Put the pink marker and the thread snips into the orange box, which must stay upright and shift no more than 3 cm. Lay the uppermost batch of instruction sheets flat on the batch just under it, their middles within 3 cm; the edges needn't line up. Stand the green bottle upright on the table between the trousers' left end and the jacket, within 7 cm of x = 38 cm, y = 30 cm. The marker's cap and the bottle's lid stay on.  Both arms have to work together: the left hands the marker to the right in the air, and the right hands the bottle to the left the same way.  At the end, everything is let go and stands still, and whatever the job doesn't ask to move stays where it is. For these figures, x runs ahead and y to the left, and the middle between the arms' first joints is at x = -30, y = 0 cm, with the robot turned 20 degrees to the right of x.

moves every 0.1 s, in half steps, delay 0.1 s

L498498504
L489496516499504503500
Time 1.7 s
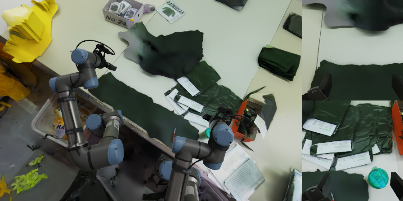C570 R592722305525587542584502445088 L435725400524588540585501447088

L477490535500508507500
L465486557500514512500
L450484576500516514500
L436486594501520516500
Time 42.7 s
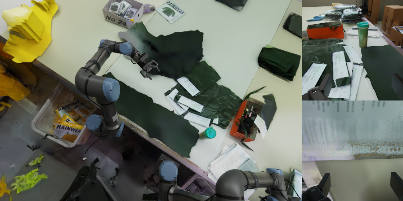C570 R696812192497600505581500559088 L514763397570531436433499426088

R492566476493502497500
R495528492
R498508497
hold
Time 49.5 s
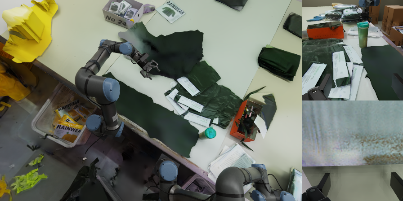C570 R689827195500600500581500558088 L514763397570531436433499426088

R484502519
R483500522
R483498525
R483498525
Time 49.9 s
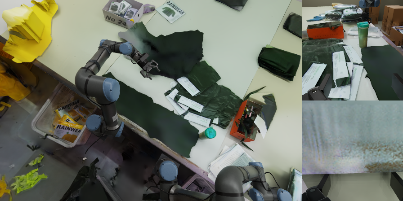C570 R686829198500600500581501558088 L514763397570531436433499426088

R483498525
R481500523
R481500523
R481500523
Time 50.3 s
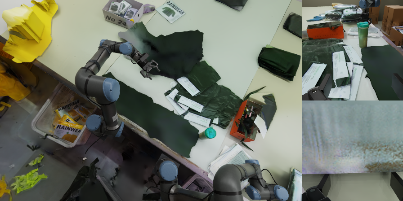C570 R682829203500600500581501558088 L514763397570531436433499426088

R484500524
R483500525
R488500519
R491498512
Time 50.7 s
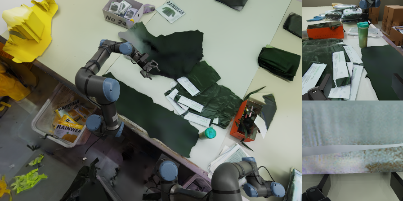C570 R679829207500600500581501558088 L514763397570531436433499426088

R496500505
R496500505
R502494499
R507486493
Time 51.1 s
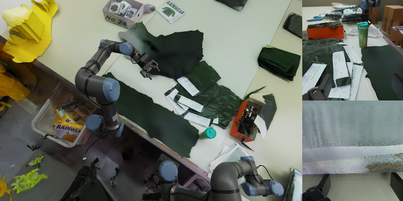C570 R678829208500600500581500558088 L514763397570531436433499426088

R506476491
R504470495
R502478499
R503478498
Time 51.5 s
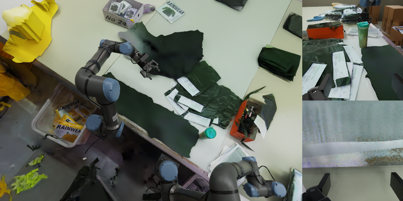C570 R678825208500600500581501558088 L514763397570531436433499426088

R502474499
R502476499
R502476499
R503474501
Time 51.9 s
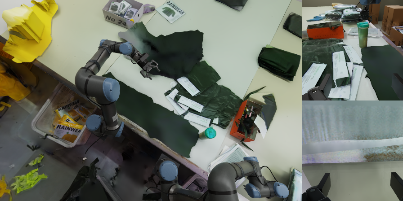C570 R678821208500600500581501558088 L514763397570531436433499426088

R504476500
R503478501
R502474499
R502478499
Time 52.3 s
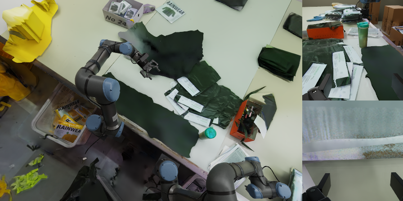C570 R678817208500600500581501558088 L514763397570531436433499426088

R502478499
R502474499
R502476499
R503476501
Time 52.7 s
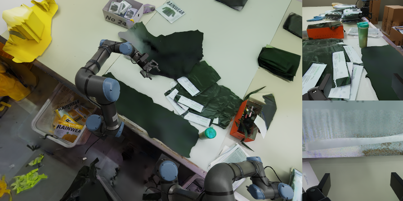C570 R678812208500600500581501558088 L514763397570531436433499426088

R502476499
R502476499
R502478499
R502474499
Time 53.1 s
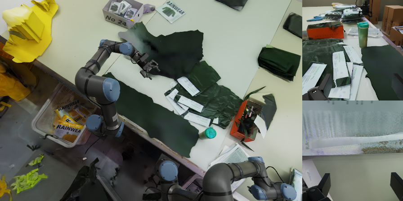C570 R678809208500600500581501558088 L514763397570531436433499426088

R504476500
R503476501
R502474499
R502478499
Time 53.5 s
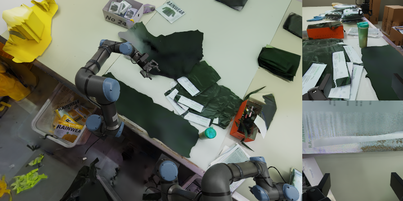C570 R679804208500600500581501558088 L514763397570531436433499426088

R502476499
R502474499
R502476499
R502478499
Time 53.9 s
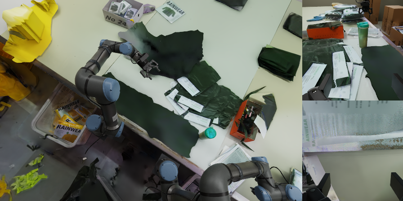C570 R678800208500600500581501558088 L514763397570531436433499426088

R502474499
R502476499
R502488499
hold
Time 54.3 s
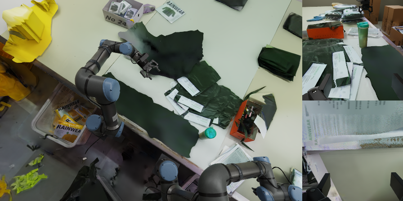C570 R679796208500600500581501558088 L514763397570531436433499426088

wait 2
R501502506503500498500
R496508524508506495500
R488518550516514492500
R479524576525522491500
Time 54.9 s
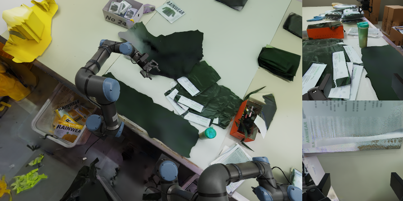C570 R678797210502600503583497556088 L514763397570531436433499426088

R470528599534528491500
R457524616542532492500
R441518629548534494500
R427508637553534498500
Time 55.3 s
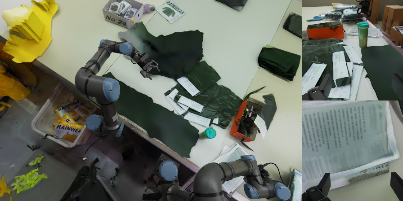C570 R672801229510596525591481538088 L514763397570531436433499426088

R410498639558534502500
R393486635559530508500
R376474626561524511500
R364462615560520517500
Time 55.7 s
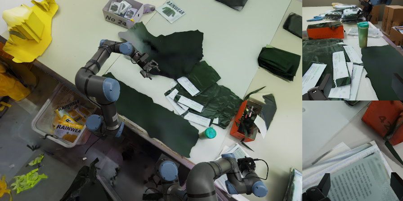C570 R658801251516584551596474513088 L514763397570531436433499426088

R355454600558514521500
R351448583553508524500
R354448565547504523500
R365450548540500522500
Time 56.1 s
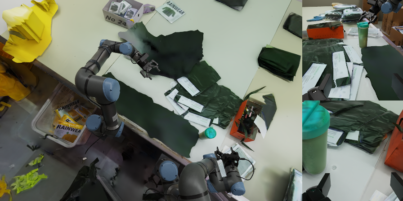C570 R629792272513559580599486494088 L514763397570531436433499426088

R382458533530498519500
R409466521523496514500
R444480512512498509500
R475492506506500506500
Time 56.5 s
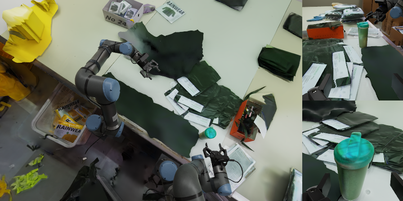C570 R610785277507545589600498493088 L514763397570531436433499426088

R492500503
hold
hold
hold
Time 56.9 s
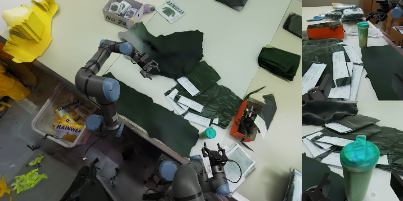C570 R607783278506542590600500493088 L514763397570531436433499426088

R500510507504500500500
R501516513506500499500
R502522518509500499500
R500518519507500500500
R501518521510500501500
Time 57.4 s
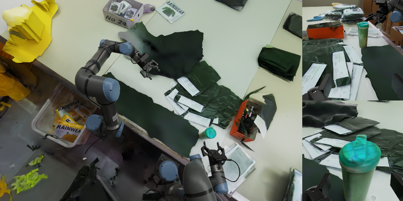C570 R607786280506539592600499493088 L514763397570531436433499426088

R501518521510500501500
R502518522509500499500
R502516522507500500500
R501514525509500499500
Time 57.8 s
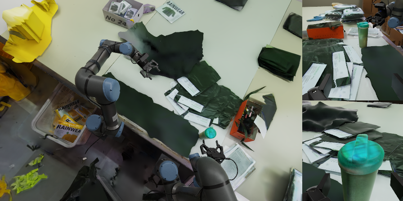C570 R607789284506534594600500493088 L514763397570531436433499426088

R503514524509500499500
R501512525509500499500
R503510524507500500500
R503512524
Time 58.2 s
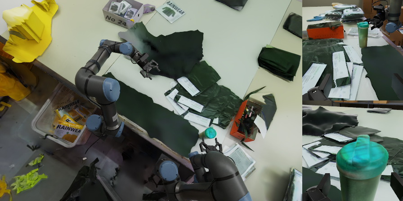C570 R607791289506528596600500493088 L514763397570531436433499426088

R504510526
R502510527
R502510527
R502510522
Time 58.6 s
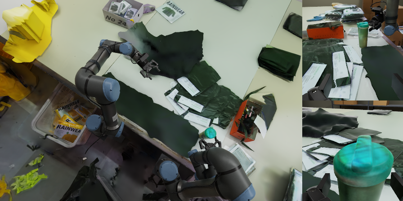C570 R608793293506526596600500493088 L514763397570531436433499426088

R503508520
R502504515
R503504512
R503502505500500500460
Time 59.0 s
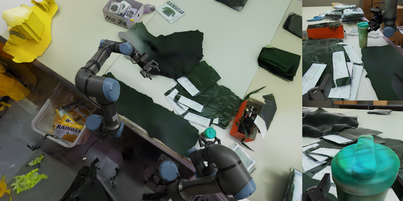C570 R608794297506527596600500493088 L514763397570531436433499426088

R501502502500500500460
R500500500500500500460
R500500500500500500460
R502500499500500500460
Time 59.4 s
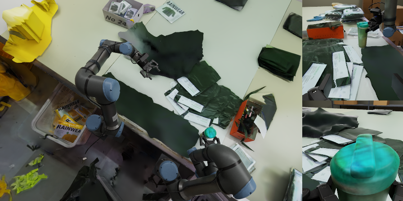C570 R608794297506526596600500493070 L514763397570531436433499426088

R502500499500500500460
R500500500500500500460
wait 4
R500488500
R500476500
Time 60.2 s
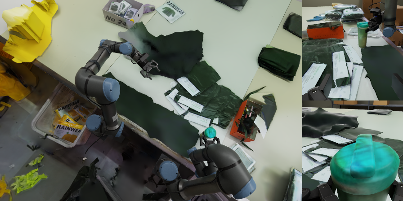C570 R608794297506526596600500493070 L514763397570531436433499426088

R500478500
R500478500
R500476500
R500478500
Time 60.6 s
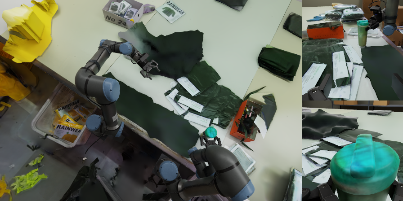C570 R608791297506527596600500493070 L514763397570531436433499426088

R500478500
R500474500
R499476498
R499478498
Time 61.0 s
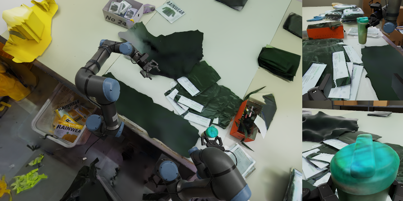C570 R608786297506526596600500493070 L514763397570531436433499426088

R500476500
R500478500
R500478500
R500474500
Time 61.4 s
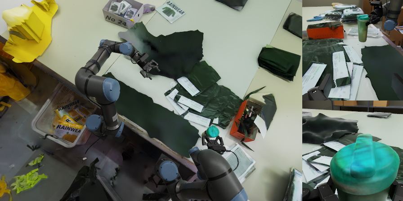C570 R608782297506527596600500493070 L514763397570531436433499426088

R498476501
R498478501
R500476500
R500478500
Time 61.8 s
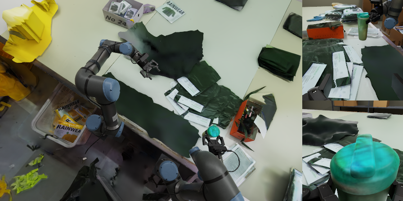C570 R608778297506527596600500493070 L514763397570531436433499426088

R500476500
R500474500
R500476500
R500478500
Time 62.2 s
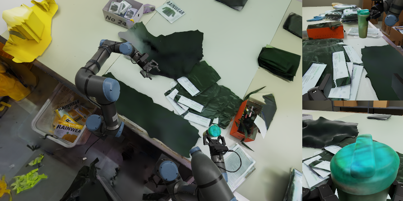C570 R608773297506527596600500493070 L514763397570531436433499426088

R500474500
R500476500
R501488502
hold
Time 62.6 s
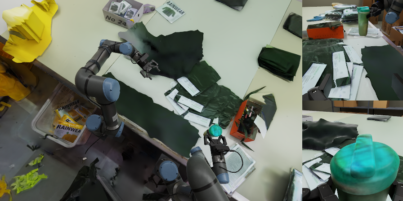C570 R608770297506527596600500493070 L514763397570531436433499426088

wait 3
R500500507
R498498527500496500490
R494498555499490498490
R488498587497484499490
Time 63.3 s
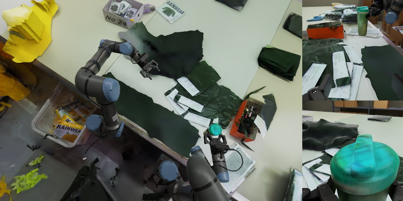C570 R608769300505526596600500495070 L514763397570531436433499426088

R477496615496482500490
R461492642496478500490
R442488661497476499490
R420486674497474499490
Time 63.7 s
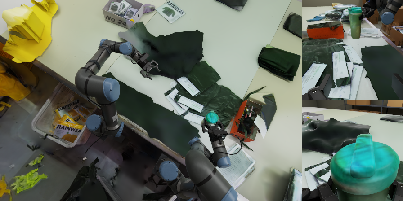C570 R604768318495528596600500505070 L514763397570531436433499426088

R395482683497472499490
R368476686499472498490
R345472679500472500490
R325470665501472502490
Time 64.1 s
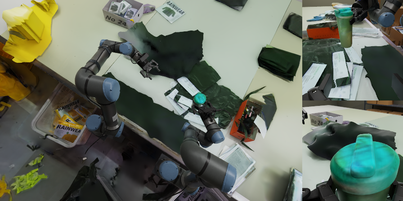C570 R582764356477530593597499525070 L514763397570531436433499426088

R312468648501472502490
R306468628503476501490
R312468603501478502490
R326470580502480503490
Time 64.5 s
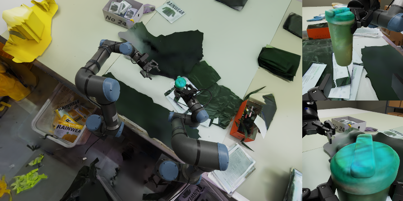C570 R552758380463528588592499539070 L514763397570531436433499426088

R349474556502484503490
R384482537502488503490
R428488521501494502490
R470496509
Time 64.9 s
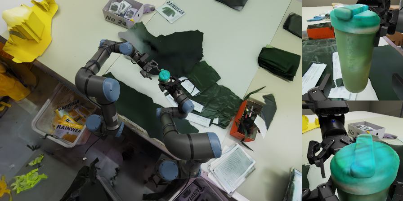C570 R522753392452526584587500549070 L514763397570531436433499426088

R492502503
hold
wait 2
L508504495
L518508487
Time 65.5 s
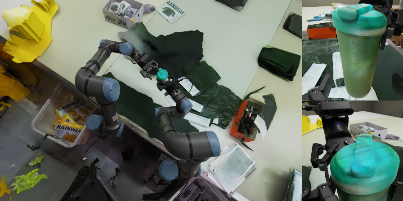C570 R520753393452526584587500550070 L514763397570531436433499426088

L523510481
L522510479
L522508479
L523508481
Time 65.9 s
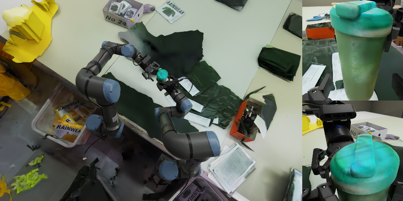C570 R520753393452526584587500550070 L518764393570531436433499426088

L516506488
L514506489
L513506487
L515506486
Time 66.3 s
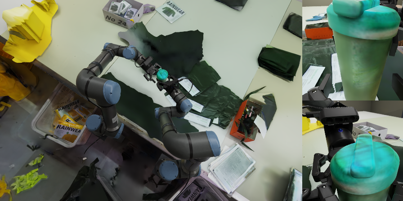C570 R520753393452526584587500550070 L521766391570531436433499426088

L513504487
L511504488
L511504488
L511504491
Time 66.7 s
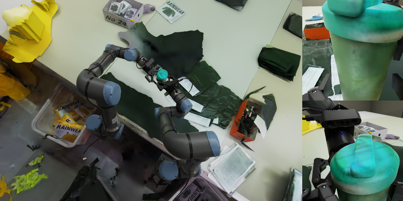C570 R520753393452526584587500550070 L523767389570531436433499426088

L511504491
L509504492
L507504493
L506502494
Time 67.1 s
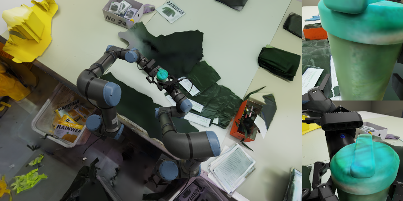C570 R520753393452526584587500550070 L525767387570531436433499426088

L506502494
L506500494
L505500497
L502500499499500498460
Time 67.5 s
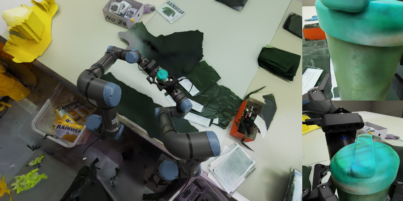C570 R520753393452526584587500550070 L526768386570531436433499426088

L500500500499500498460
L500500500500500500460
L499500503500498500460
L500500500500500500460
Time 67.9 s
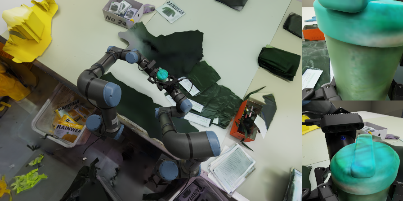C570 R520753393452526584587500550070 L526768386570531436433499426065

L500500500500500500460
L500500500500500500460
hold
hold
